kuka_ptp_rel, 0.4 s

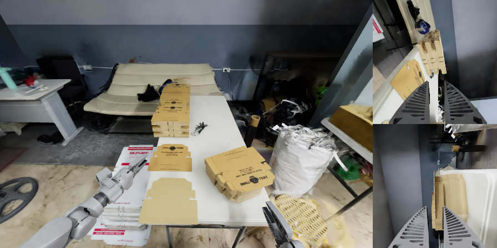R joints -107 -20 2 -101 105 -4 46, 326 -287 121, 99 13 0, 0 0 -100, 35. L joints 67 53 22 -93 -121 2 -25, 562 234 129, 89 -43 -13, 3 -23 97, 34. Base. Camera 52 25 716, 81 0 -59, 0 -100 0

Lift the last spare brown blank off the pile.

R: GRIP(36.1)
L: PTP_REL {A1 0.15, A2 1.12, A3 2.19, A4 -16.81, A5 14.29, A6 -6.45, A7 18.69}
L: GRIP(17.6)
